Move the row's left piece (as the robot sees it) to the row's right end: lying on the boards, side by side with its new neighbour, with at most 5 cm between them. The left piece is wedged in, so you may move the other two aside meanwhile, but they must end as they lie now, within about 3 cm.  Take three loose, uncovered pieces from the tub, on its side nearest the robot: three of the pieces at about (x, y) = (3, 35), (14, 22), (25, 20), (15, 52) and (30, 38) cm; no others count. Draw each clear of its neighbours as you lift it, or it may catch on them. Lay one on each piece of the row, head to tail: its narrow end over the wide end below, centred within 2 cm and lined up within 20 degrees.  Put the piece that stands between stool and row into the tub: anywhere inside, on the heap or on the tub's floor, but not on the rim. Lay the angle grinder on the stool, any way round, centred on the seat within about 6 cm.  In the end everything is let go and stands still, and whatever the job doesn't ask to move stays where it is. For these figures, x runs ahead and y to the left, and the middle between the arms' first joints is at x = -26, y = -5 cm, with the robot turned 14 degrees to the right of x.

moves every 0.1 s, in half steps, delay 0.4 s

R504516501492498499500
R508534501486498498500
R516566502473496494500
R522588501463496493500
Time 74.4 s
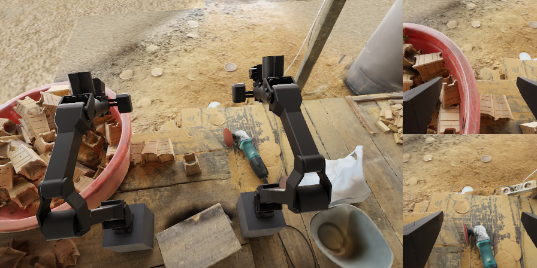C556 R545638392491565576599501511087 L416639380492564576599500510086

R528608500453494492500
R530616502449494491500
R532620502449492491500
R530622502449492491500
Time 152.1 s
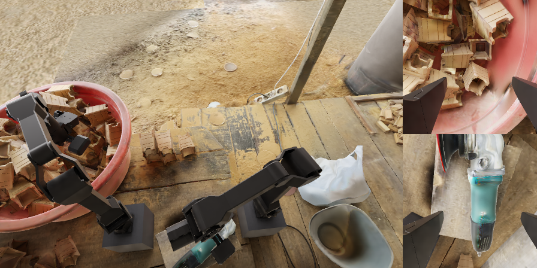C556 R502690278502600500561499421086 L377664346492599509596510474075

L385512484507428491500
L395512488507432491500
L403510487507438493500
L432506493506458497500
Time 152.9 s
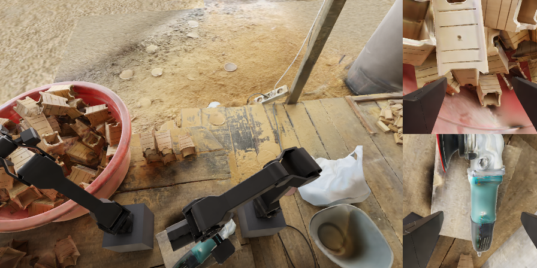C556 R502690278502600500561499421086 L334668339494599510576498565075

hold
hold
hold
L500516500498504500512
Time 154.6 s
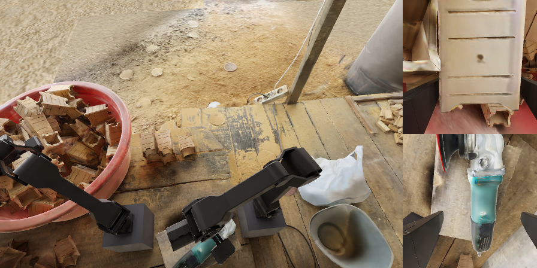C556 R502690278502600500561499421086 L329683340495599510575497566086

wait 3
L500500498500500500460
L500500500500500500460
L500500500500500500460
L500498502502500500460
L500500500500500500460
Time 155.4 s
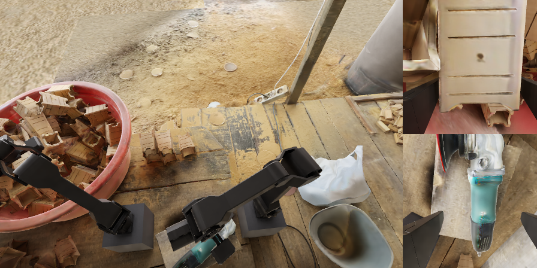C556 R502690278502600500561499421086 L329683339495599510575497566081

L500500500500500500460
L509496493
L518494484
L527478477
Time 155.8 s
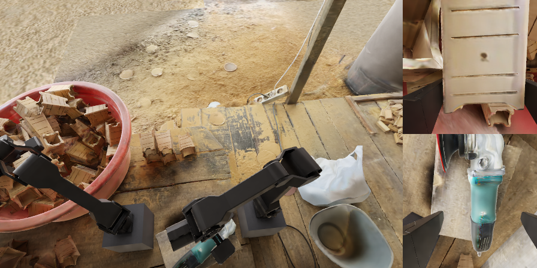C556 R502690278502600500561499421086 L329683339495599510575498566074

L530466474
L545450480499514504490
L560442490497528508490
L582434505494548515490
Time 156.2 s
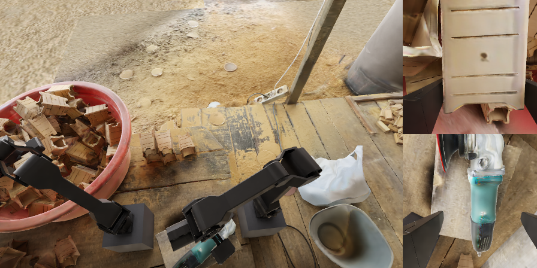C556 R502690278502600500561499421086 L332682337495599510575497567074

L597430513493562519490
L606444520493570519490
L607454527494572517490
L609474533496576514490
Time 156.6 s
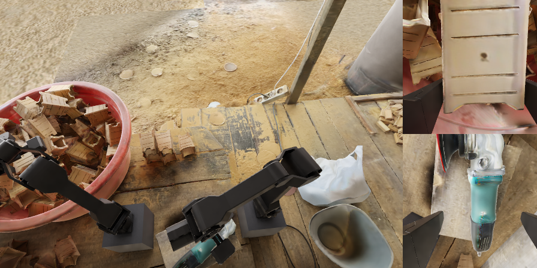C556 R502690278502600500561499421086 L342671335492599510583501556074

L610486537496580512490
L612496539497582510490
L611500541497582510490
L613502542497582510490
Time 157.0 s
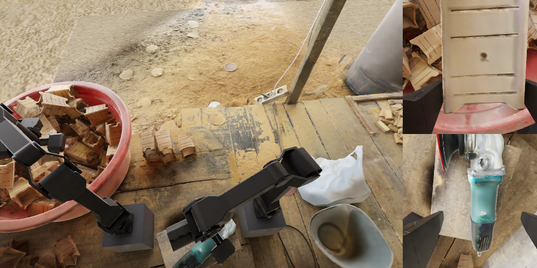C556 R502690278502600500561499421086 L362660339485598512598514511074

L611502541497582510490
L611502541497582510490
L611500541499582510490
L613500542499582510490
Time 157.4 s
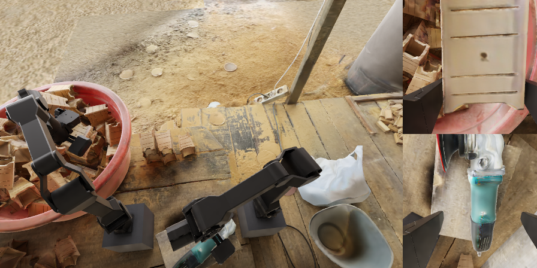C556 R502690278502600500561499421086 L382659346486597518591519463074

L613502542497582510490
L613502542497582510490
L613500542497580510490
L609502543497580510490
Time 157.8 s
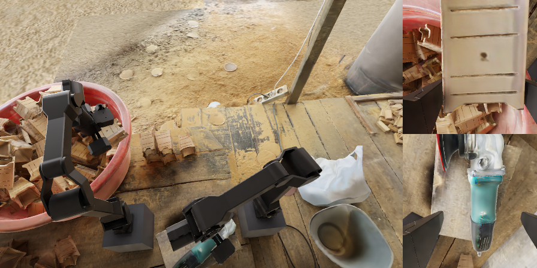C556 R502690278502600500561499421086 L405659355492597522554523419074

L607506545497580510490
L600518550497576510490
L596526553495572507490
L589538560493568507490
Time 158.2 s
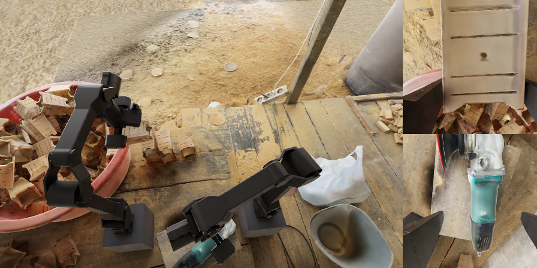C556 R502690278502600500561499421086 L431659365500597523494523403074

L582544566495564509490
L571558572493558509490
L564564577493554507490
L557576582491550507490
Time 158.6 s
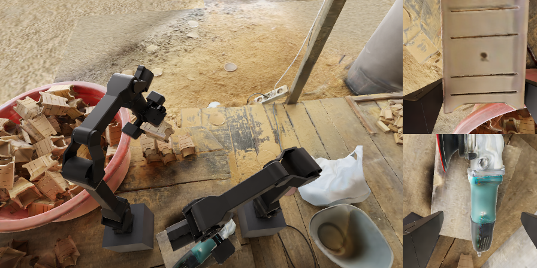C556 R502690278502600500561499421086 L451664375505598518445517419074

L555580584491548509490
L546586575497542506490
L540588562501536504490
L525598540497522504490
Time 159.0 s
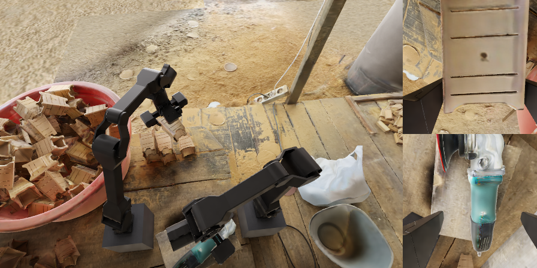C556 R502690278502600500561499421086 L465676389505599510416510446074

L511604520491510505490
L501598504492504503490
L500586502
L500562500
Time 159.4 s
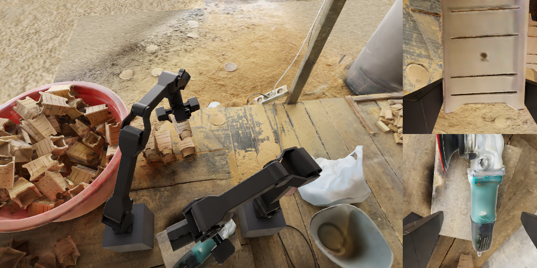C556 R502690278502600500561499421086 L474694402504600506404505471074

L500548500
L500524500
L500508500
hold
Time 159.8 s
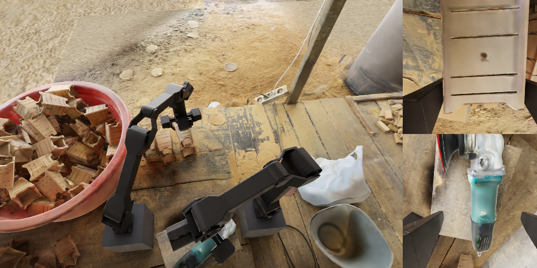C556 R502690278502600500561499421086 L474712404502600502404502474074

hold
hold
L502502500
L506506501500504500490
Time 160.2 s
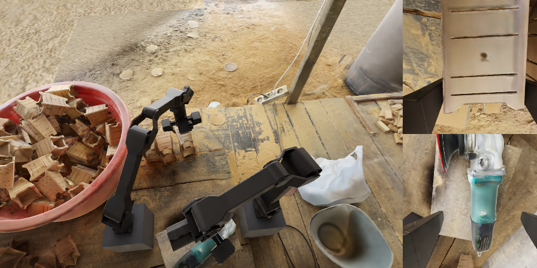C556 R502690278502600500561499421086 L474717403502600502404502474074

L502510500
L502506498
L500508498
L500510500
L500510500
L500510500
L500512498
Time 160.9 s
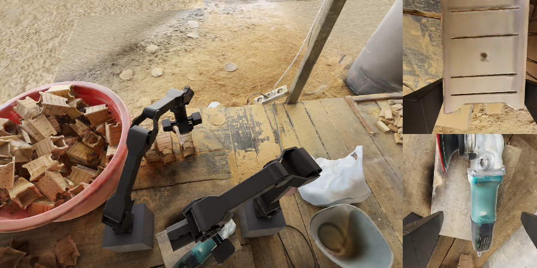C556 R502690278502600500561499421086 L475718404502600502403502475074

L500500500
L500500500
L500504500
L500504498
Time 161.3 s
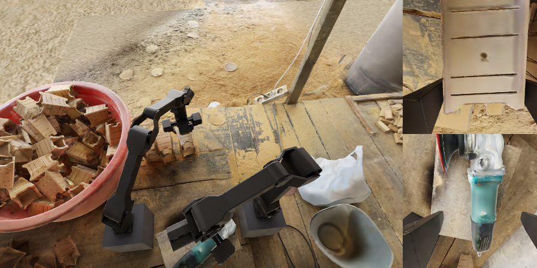C556 R502690278502600500561499421086 L475719404502600502403503475074

L500504498
hold
L498504500500500500514
L500504498500500500513
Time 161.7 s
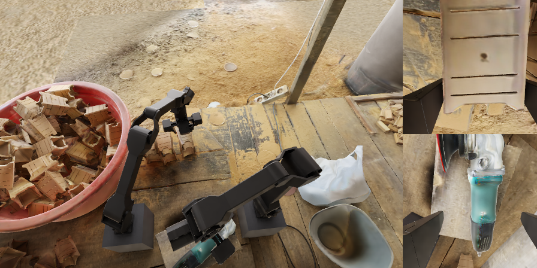C556 R502690278502600500561499421086 L475719404502600502403503475074

L500502498500500500513
hold
hold
hold
hold
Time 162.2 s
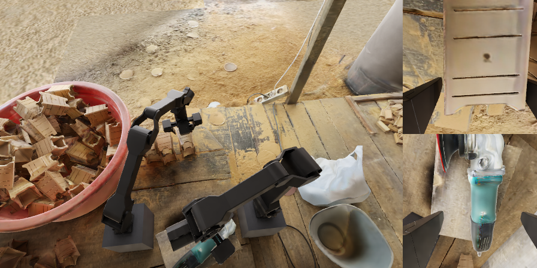C556 R502690278502600500561499421086 L475719404502600502403503475087

hold
L498484500
L498468498
L498446498
L500432498
L489420488
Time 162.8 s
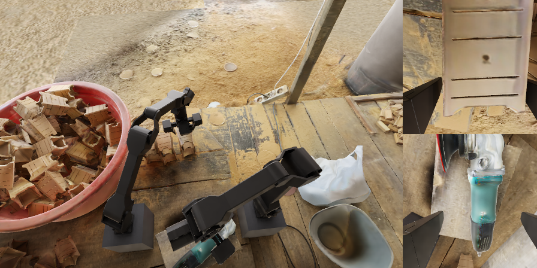C556 R502690278502600500561499421086 L475719404502600502403503475086

L479410477
L472412468
L469418463
L476444470
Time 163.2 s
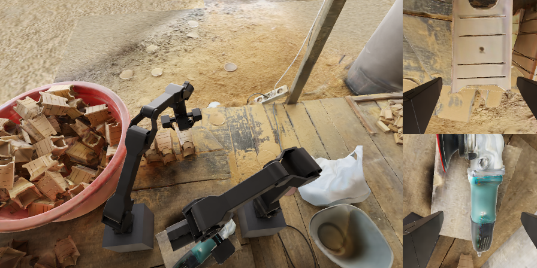C556 R502690278502600500561499421086 L475708403502600502403503475086

L483462479
L491482491
L499494496
hold
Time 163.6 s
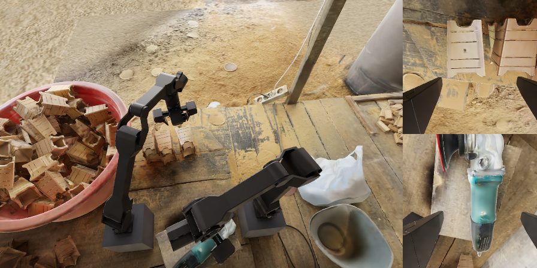C556 R502690278502600500561499421086 L470693398502600503403503475086

hold
hold
hold
hold
